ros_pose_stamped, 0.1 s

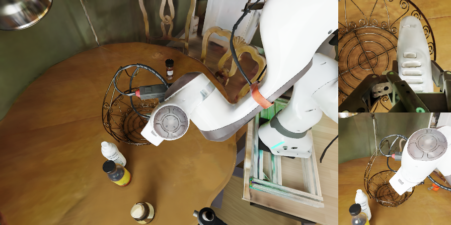R 489 125 166, 23 -54 -81, -92 -40 0, 50. Camera 363 465 732, 16 -52 -84, -95 -30 0
pose: {position: {x: 0.4887, y: 0.1249, z: 0.1657}, orientation: {x: 0.796, y: -0.519, z: 0.258, w: 0.171}}
gripper: {position: 0.0496}

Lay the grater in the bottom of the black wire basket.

pose: {position: {x: 0.5346, y: 0.1251, z: 0.1360}, orientation: {x: 0.809, y: -0.499, z: 0.263, w: 0.164}}
gripper: {position: 0.0091}
